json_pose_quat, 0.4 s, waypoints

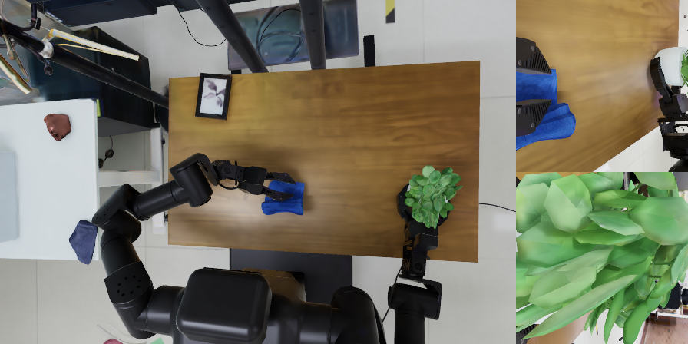R 270 -472 11, 93 -16 -34, -17 -99 0, 91. L 256 -59 55, -19 -71 -68, -98 17 9, 32. Camera 310 -182 1126, 0 21 -98, 1 -98 -21
{"right": {"position": [0.270, -0.472, 0.011], "rotation": [0.048, 0.817, -0.068, 0.571], "gripper": 0.091}, "left": {"position": [0.256, -0.059, 0.055], "rotation": [0.331, 0.602, -0.691, 0.225], "gripper": 0.032}}

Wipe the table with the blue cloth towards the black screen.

{"right": {"position": [0.270, -0.472, 0.010], "rotation": [0.048, 0.816, -0.071, 0.571], "gripper": 0.108}, "left": {"position": [0.252, -0.052, 0.046], "rotation": [0.364, 0.660, -0.619, 0.220], "gripper": 0.015}}
